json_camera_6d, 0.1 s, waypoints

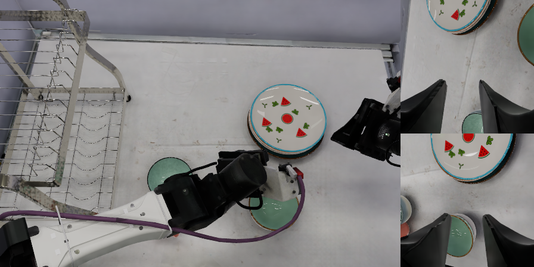R 309 10 752, -26 -25 93, 90 30 33, 40. L 93 62 751, 55 -28 79, 22 96 19, 40. Camera 908, 1 -43 -90
{"right": {"position": [0.309, 0.010, 0.752], "rotation": [0.359, -0.921, -0.150, 0.897, 0.296, 0.327], "gripper": 0.040}, "left": {"position": [0.093, 0.062, 0.751], "rotation": [0.806, -0.066, -0.589, 0.218, 0.957, 0.190], "gripper": 0.040}}

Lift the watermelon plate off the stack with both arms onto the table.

{"right": {"position": [0.321, -0.007, 0.795], "rotation": [0.357, -0.934, -0.009, 0.862, 0.326, 0.388], "gripper": 0.040}, "left": {"position": [0.130, 0.046, 0.774], "rotation": [0.844, 0.120, -0.522, 0.090, 0.929, 0.359], "gripper": 0.040}}
